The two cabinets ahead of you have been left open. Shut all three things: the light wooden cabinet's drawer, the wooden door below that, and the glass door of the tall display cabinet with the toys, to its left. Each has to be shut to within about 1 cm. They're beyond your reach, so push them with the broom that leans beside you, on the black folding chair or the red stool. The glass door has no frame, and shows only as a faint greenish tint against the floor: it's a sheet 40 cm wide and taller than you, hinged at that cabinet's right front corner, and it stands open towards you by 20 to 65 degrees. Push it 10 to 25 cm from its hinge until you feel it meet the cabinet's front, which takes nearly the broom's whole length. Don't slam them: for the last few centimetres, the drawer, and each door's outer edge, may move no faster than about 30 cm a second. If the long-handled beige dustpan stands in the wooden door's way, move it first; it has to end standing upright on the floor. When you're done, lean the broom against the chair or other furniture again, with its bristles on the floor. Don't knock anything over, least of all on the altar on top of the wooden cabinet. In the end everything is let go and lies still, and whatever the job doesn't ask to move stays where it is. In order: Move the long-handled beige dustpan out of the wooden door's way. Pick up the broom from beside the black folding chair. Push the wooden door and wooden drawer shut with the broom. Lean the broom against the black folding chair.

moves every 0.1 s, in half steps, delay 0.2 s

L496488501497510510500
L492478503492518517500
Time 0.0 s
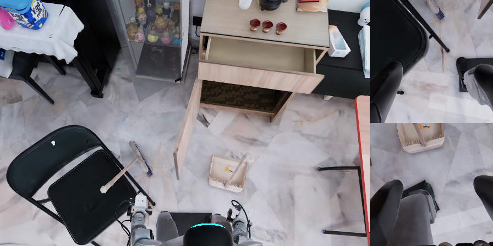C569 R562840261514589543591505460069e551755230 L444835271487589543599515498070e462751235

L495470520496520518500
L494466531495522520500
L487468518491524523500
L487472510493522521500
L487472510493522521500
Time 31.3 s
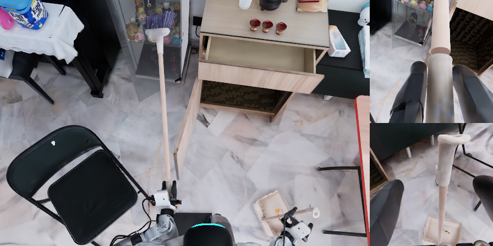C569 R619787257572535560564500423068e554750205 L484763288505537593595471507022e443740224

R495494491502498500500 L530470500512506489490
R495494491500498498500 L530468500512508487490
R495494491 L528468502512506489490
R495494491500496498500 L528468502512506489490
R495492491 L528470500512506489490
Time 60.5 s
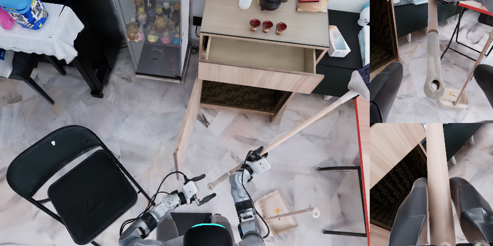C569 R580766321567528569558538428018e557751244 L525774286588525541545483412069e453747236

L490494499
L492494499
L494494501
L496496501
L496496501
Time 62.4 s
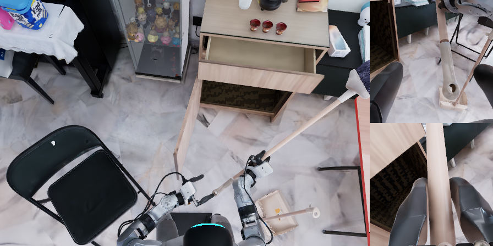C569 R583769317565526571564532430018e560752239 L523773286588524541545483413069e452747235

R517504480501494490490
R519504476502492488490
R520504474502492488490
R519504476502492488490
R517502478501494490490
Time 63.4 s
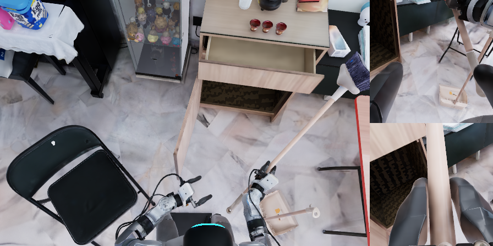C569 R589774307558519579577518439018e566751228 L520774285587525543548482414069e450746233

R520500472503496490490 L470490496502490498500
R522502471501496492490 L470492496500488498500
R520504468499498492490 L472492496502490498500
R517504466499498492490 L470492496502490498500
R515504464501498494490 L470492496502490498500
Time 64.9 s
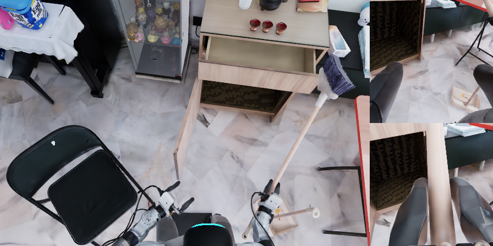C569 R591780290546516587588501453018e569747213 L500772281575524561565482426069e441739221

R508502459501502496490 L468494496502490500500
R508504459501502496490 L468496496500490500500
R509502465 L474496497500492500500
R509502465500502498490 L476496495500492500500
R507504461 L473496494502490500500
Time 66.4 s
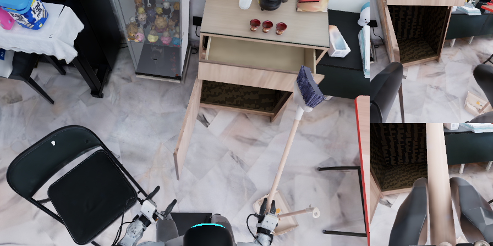C569 R585785272535520592594493466018e567743203 L481770277561523576579483442069e438731212

R500508456498504500490 L465502491500490502500
R502506458498504498490 L465502491500490502500
R502506456496502497490 L465502491498490502500
R503506460 L473502492498492502500
R503508464496504499490 L471502492498492502500
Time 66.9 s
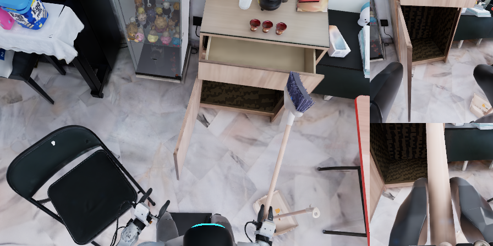C569 R582787266530523593595490471018e566742200 L474770276555523580584483448069e437728210

R503510466496506501490 L467504490498490502500
R501514464494504501490 L463504489498490502500
R499516464492502501490 L463504489500490502500
R499516464492502499490 L463502489500490502500
R499514464494504499490 L463504489498488502500
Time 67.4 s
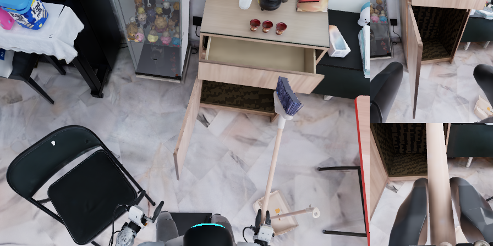C569 R579790262526527593597489476018e565742199 L468770275549523584587482454069e437726208

R501512466494504499490 L465504489498490502500
R506508471496506499490 L473504492498492502500
R509506477496508499490 L475504491498494502500
R510506483498508500490 L475504491498494502500
R512506487498508502490 L475506491497494504500
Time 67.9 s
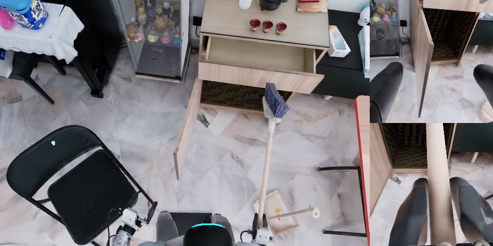C569 R577793258521531593597487482018e565742198 L462769274543522587590482460069e437725207

R512506487498508502490 L477506491497494504500
R512506485498508502490 L479506489496494501500
R516506486498510500490 L479506489496494501500
R518504486498512500490 L481506491496494501500
R516504486498512500490 L481506491
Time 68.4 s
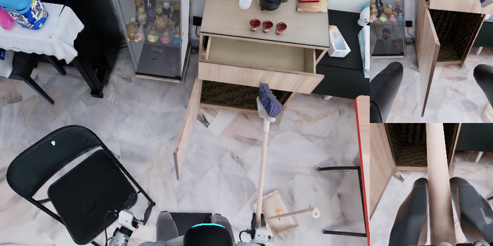C569 R575794259518532593598488485018e565742199 L458769273540522589591482464069e437725206

R514504486498510500490 L483506492
R514502488498510500490 L483506492497496504500
R514502488500510500490 L485506492
R516504486500510500490 L485506490
R516502486500510500490 L485508490496496501500
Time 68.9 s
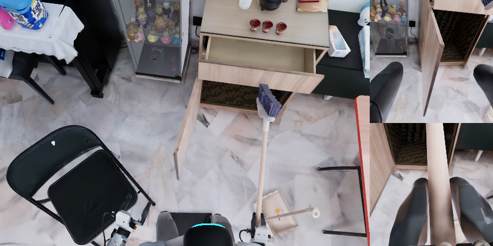C569 R575795260519534592598487485018e565743200 L455769272537522590592482466069e437724206

R514500486500510502490 L485508490
R514500486500512502490 L485506492496496501500
R514500488500510502490 L485506492498496502500
R516502486498510500490 L487506490497496504500
R516502488500510500490 L487506490497496504500
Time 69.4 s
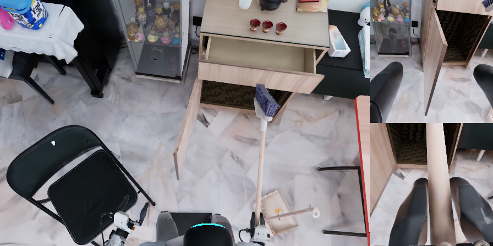C569 R575796260517534592598487486018e565743200 L453769272536522591593482468069e437724205

R516502488500510500490 L487508490496496501500
R516500486500510500490 L489508492
R514498486500512500490 L489508492
R516498484500512500490 L493508493
R516498484500512500490 L495508493
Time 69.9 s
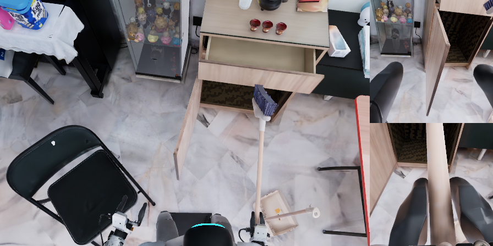C569 R575797261516535592598487487018e565743201 L452768271534522592594482470069e437723205

R512498487500508500490 L495508491
R509498493502506500490 L495508493
R506498497 L497506494
R504500499 L499504496
hold
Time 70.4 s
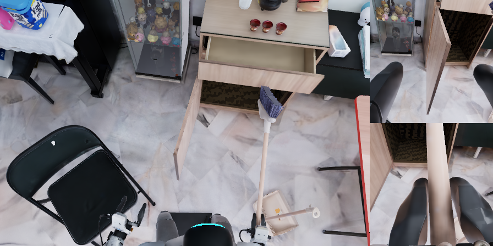C569 R576797259521535591598487483018e565743200 L451769271533523591594482470069e437723205

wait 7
R497502510
R491504521500498502490
R488506529499496504490
R487506522499496504490
R489506523
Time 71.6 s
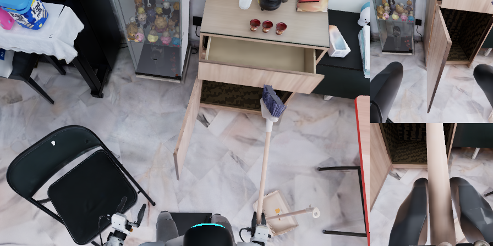C569 R576797261521534592598488482018e564744201 L451769270533524591594482471069e437723205

R495504526499498504490
R494506527
R495504524499498504490
R497502524
R501500526502500502490
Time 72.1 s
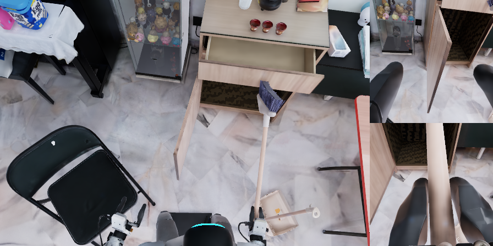C569 R575798266519534592598490483018e565745204 L451769270533524591594482471069e437723205

R500500530
R501498536
R501496536
R503496537
R503496537
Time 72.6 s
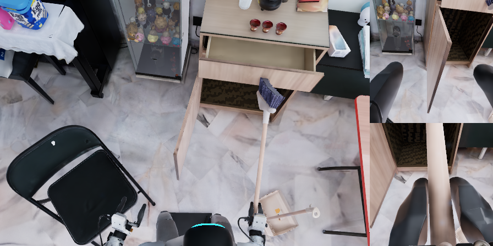C569 R574798271519534592598492483018e565746206 L451769270533524591594482471069e437723205

R503494535502498500490
R504494533
R504494533
R503494539502500500490
R504494543
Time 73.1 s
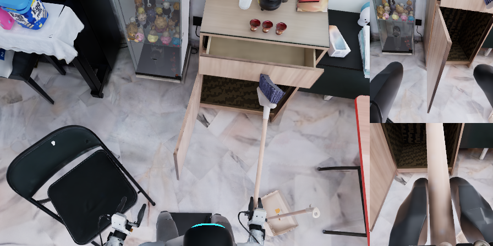C569 R575798276519534592598493483018e566747209 L451769270533524591594482471069e437723205

R503494537
R505492537
R505492539502498500490
R506492545
R505492537
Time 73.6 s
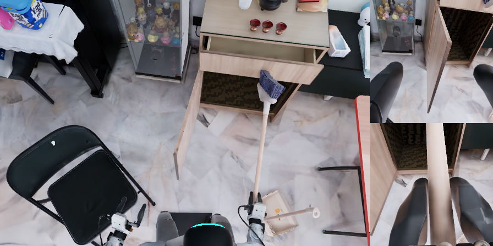C569 R575798282519535592598494482018e566748212 L451769270533524591594482471069e437723205

R505490535
R505488539
R506488545502498500490
R506488549
R506486547
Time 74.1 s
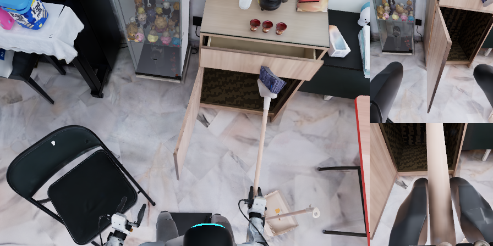C569 R576798288519535592598495482018e567749216 L451769270533524591594482471069e437723205

R508486545
R508484545
R508484547502500498490
R507484539
R505484537
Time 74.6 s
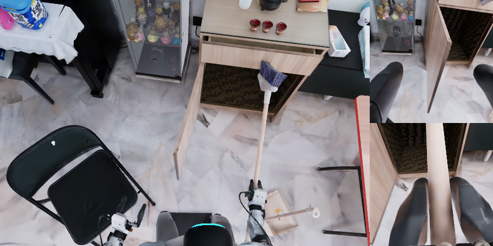C569 R576797295518535592598495482018e567750221 L451769270533524591594482471069e437723205

R505482535
R507482539502498500490
R507480539
R507482535
R506480533
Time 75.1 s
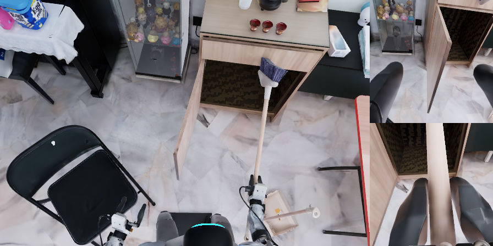C569 R577796300518536592598496482018e568750224 L451769270533524591594482471069e437723205

R506480531
R504480531
R504480531
R504480531
R504480531
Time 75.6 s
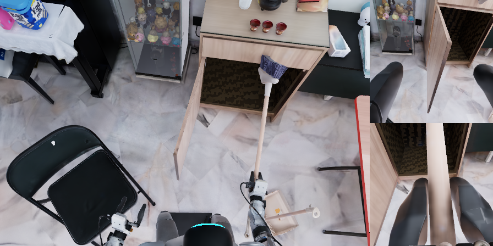C569 R577795303518536591598497482018e568750226 L451769270533524591594482471069e437723205

R505480525
R505480525
R505478525
R504478527
R504476531
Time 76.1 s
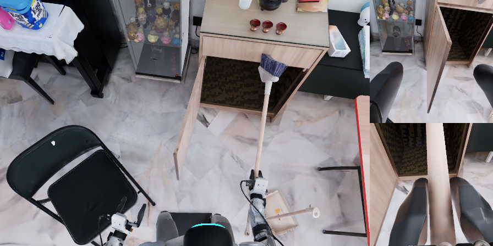C569 R578795304518537591598497482018e568750228 L451769270533524591594482471069e437723205

R504476533
R503474535
R503472537506500499490
R505468539508500499490
R505466541508500499490
R506462543510500497490
R506460543510500497490
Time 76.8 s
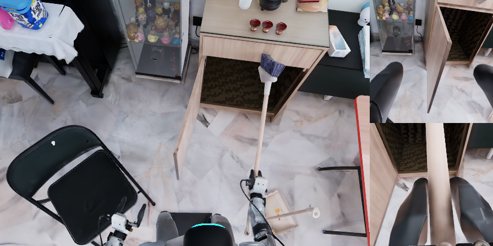C569 R577796305518540590598497482018e568750228 L451769270533524591594482471069e437723205

R506456543512500498490
R506454543514500498490
R506454543514500498490
R508454543514500498490
R509454542514500498490
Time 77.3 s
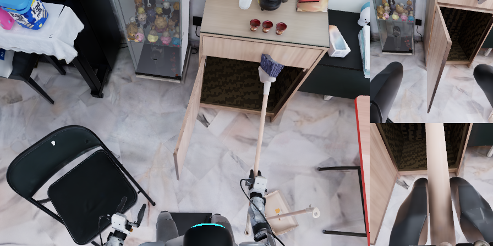C569 R577797305517541589598497483018e568750229 L451769270533524591594482471069e437723205

R509454542515500496490
R508454543515500496490
R509454542515500496490
R506462533512500498490
R503468525510500497490
R502476516510500497490
R501484508508498497490
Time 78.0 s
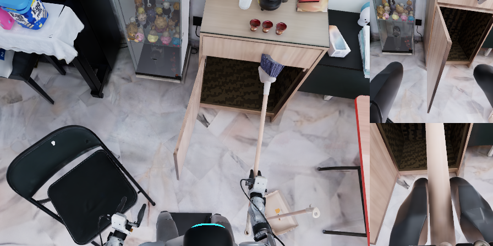C569 R577797305517542589598497483018e568750229 L451769270533524591594482471069e437723205

R500492500504498499490
R499502492
R495502493
R493498491
R494498487
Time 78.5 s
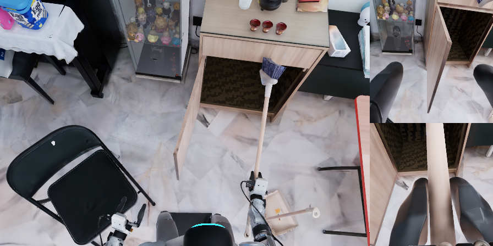C569 R578798303518541590598498481018e568750227 L451769270533524591594482471069e437723205

R492496483
R490494485504496499490
R488496484504496499490
R487494492504494499490
R474476499504486499490
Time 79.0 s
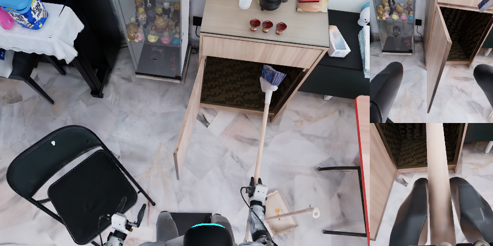C569 R577800296519542589598498481018e568750223 L451769270533524591594482471069e437723205

R461458503504478501490
R434438507503466504490
R418428509503462506490
R409416514501460508490
R404410521499462510490
